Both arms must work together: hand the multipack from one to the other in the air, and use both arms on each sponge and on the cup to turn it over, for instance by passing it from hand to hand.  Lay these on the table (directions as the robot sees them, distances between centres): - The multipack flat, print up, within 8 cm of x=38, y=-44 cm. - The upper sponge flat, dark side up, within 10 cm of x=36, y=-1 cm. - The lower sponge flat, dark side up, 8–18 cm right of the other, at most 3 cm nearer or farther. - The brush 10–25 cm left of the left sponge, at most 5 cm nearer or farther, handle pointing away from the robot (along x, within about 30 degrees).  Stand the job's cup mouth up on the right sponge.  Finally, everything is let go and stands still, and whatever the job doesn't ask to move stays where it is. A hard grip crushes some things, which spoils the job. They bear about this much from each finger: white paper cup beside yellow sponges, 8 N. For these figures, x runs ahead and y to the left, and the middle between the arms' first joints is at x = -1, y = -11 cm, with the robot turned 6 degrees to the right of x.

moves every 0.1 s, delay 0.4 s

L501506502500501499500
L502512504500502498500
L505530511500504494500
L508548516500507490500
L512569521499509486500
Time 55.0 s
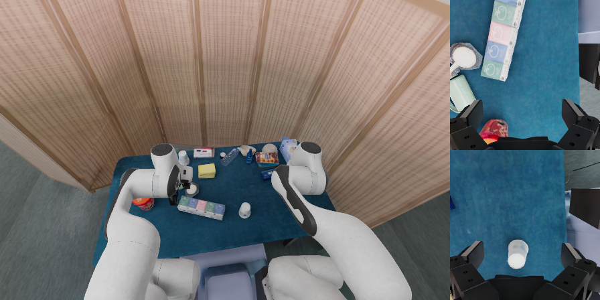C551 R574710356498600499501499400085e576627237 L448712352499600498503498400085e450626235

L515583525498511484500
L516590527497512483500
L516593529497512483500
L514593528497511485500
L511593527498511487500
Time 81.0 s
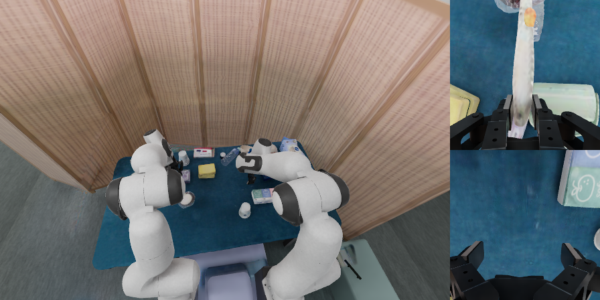C551 R536761407485599498516501401085e563631314 L436757401530593481411521461020e444634316

R414502536499500494500 L494527455504517503490
R413503537499500494500 L495534470504512503490
R414508537499500494500 L496535485504507503490
R414513538499500494500 L496533495503505503490
R437530532499500495500 L497528502503503502490
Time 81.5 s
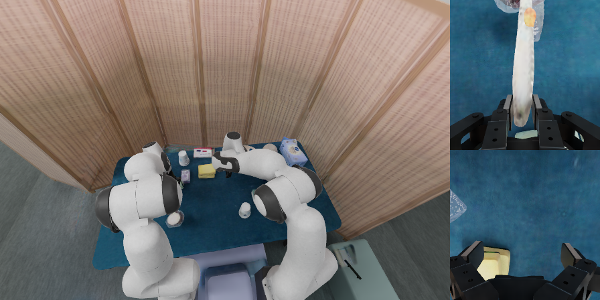C551 R504759416492600501517502401085e550639321 L433762379525593473404522486020e444628308

R459545527499500497500 L498524505503502502490e490508513
R481548520 L498520507503502502490e488508511
R495542516 L498518506503501502490
R499530513 L496516506503501502490
R499520511 L497515506502501502490
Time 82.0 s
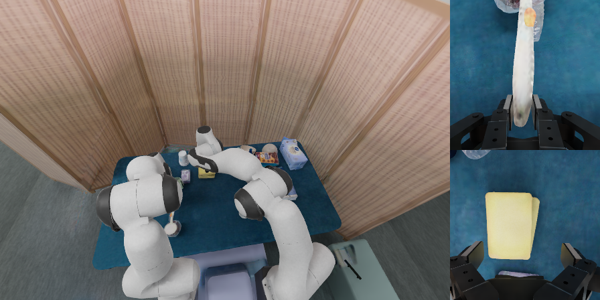C551 R474759425499600502518502402085e536655328 L432772372522593472403521493020e443629309

R499512510 L497511506502501502490
R499507509 L498508506502501502490
R500505509 L497506507503501502490
R500505508 L497505508503501502490
R501505508 L497505507503501502490
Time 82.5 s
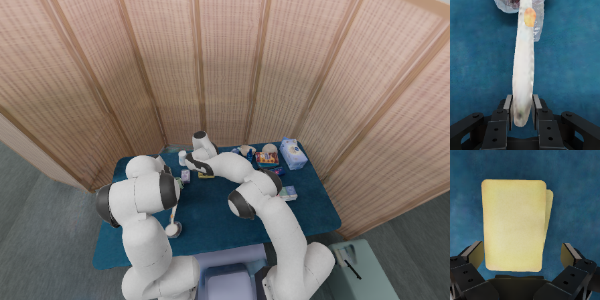C551 R472772427501600500518500402085e532666333 L432777372523593473403522493020e441631312

R501506507 L498505507503502502490
R500506506 L498504505502502502490
R499505504 L499503503
R497502502 L499502501
R497500500
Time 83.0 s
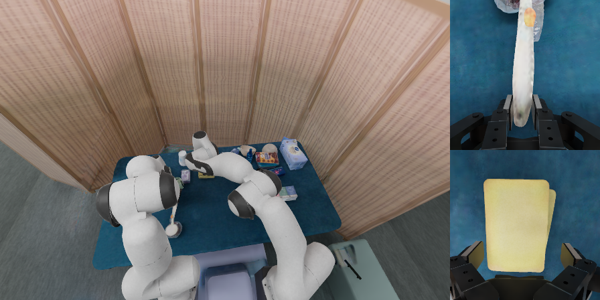C551 R472772428501600501518500402085e532667333 L432778372523594474403522493020e441631312

R497499499
R499498498
R500499498
R501499498
R502499499
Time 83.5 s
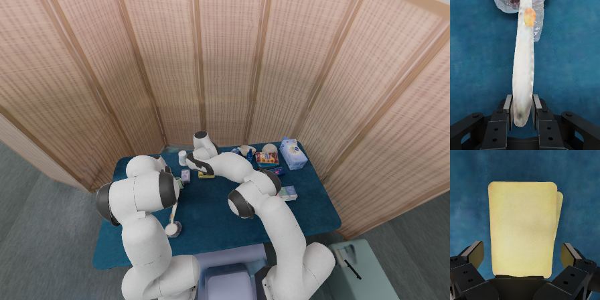C551 R472774430500600501517500401085e532669335 L432779373521594475402520496020e440632313

R502499499
R502499499
R501499498
R501499498
R501499498
R501499498
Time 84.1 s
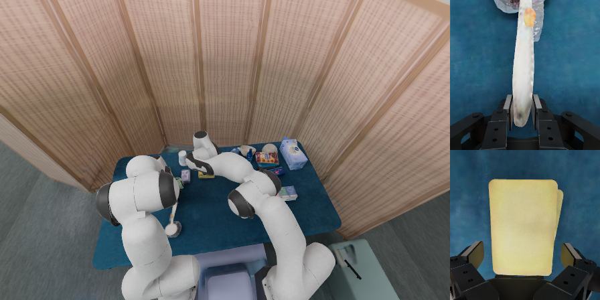C551 R471774430500600501517501401085e532669335 L432779373521594475402520495020e440632313

R501499498
R501499498
R501499498
R501499498
R501503499 L500499500500500500540
R501506500 L500499500500500500540
R501510500 L500499500500500500540
R500512501 L500499500500500500530
R500514502 L500499500500500500521
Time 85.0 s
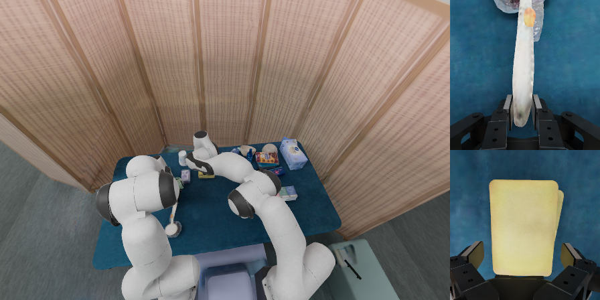C551 R471774430500600501518501402085e532669335 L432779373521594475402520495020e440632313

R499513503 L500499500500500500512e492500497
R498514503 Le491500497
R498514504
R497514505
R496512506
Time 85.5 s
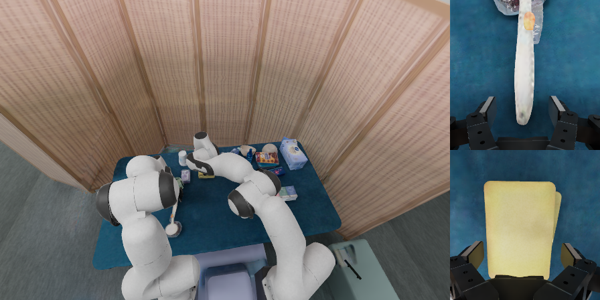C551 R472776429501600499518499402085e532669335 L432779373521594474402520495059e440632313

R496509506
R495507507
R495506508
R495506508
R495506508
